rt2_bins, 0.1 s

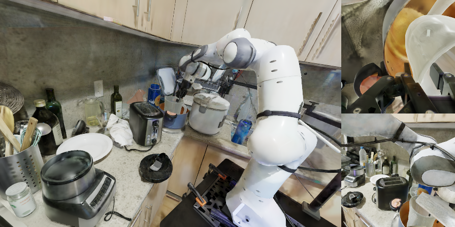R 657 -278 178, 17 16 -97, -22 97 12, 34. Camera 31 523 523, 59 -69 -42, -70 -69 16

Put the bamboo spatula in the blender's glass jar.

0 128 128 130 128 128 128 157
